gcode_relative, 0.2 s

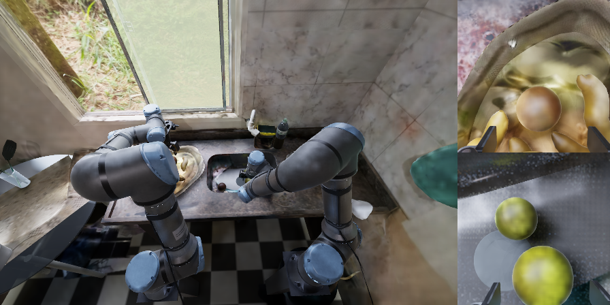R 501 -135 55, 17 0 -99, -25 -97 -4, 88. L 597 350 236, 0 0 -100, -26 -97 0, 88. Camera -100 15 1060, 64 -2 -77, -3 -100 -1

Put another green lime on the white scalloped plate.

T1 G91 G1 X0.9 Y-0.2 Z-6.4
